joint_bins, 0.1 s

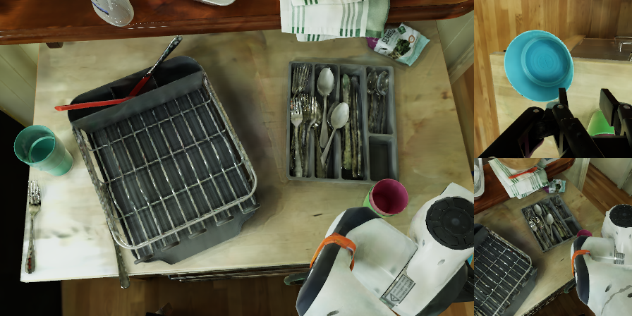R joints -38 -7 -7 -146 -17 152 -44, 350 -365 138, 6 -26 -96, -23 93 -27, 36. Camera 188 -22 1022, 30 5 -95, 17 -99 0

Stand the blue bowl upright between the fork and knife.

126 136 128 129 126 135 129 109
